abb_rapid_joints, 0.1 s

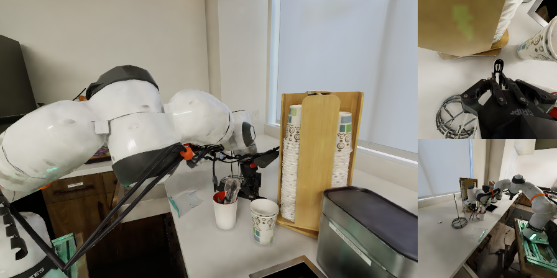R joints -53 65 68 -94 -79 107 -72, 685 -74 64, 6 -22 -97, -96 -29 1, 22. Camera 144 -561 511, 55 80 -26, 82 -58 -5
MoveAbsJ [-52.8,65.3,68.2,-93.5,-78.6,107.1,-71.6], vmax, fine, tool0;
g_MoveTo 21.9;

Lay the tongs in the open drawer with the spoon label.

MoveAbsJ [-52.4,65.5,68.1,-93.0,-78.7,107.2,-71.7], vmax, fine, tool0;
g_MoveTo 0.0;
